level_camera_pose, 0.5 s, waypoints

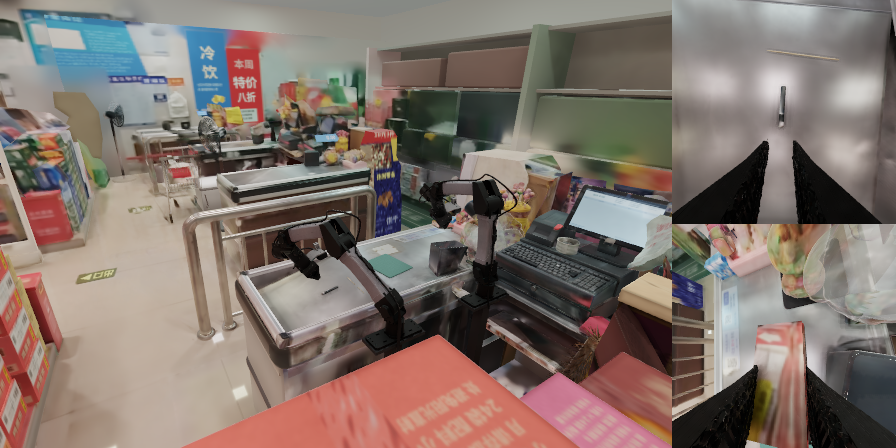R 514 635 1575, 36 82 45, 37 32 -87, 46. L -84 762 1299, 50 81 30, 54 -2 -84, 27. Camera 836, 0 37 93, 100 0 0
R629659644536582545537532413046 L479690575550581530554498416027

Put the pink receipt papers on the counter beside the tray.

R615685661542572555553530421031 L479690575550581530554498416029
